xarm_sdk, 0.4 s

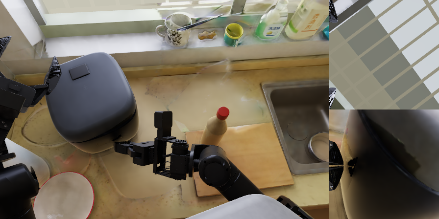R 428 170 92, 43 74 -51, 34 -66 -67, 0. L 578 310 405, 97 -22 9, -12 -78 -61, 92. Camera 149 34 821, 48 -4 -88, -8 -100 0
right.set_servo_cartesian([428.4, 169.7, 92.3, -127.5, -32.4, -7.9])
right.set_gripper_position(0)
left.set_servo_cartesian([578.4, 310.1, 405.0, -81.7, -51.7, -109.5])
left.set_gripper_position(850)

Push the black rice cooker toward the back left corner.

right.set_servo_cartesian([449.2, 179.5, 106.7, -124.9, -32.1, -12.8])
left.set_servo_cartesian([578.3, 310.3, 405.2, -81.8, -51.7, -109.5])
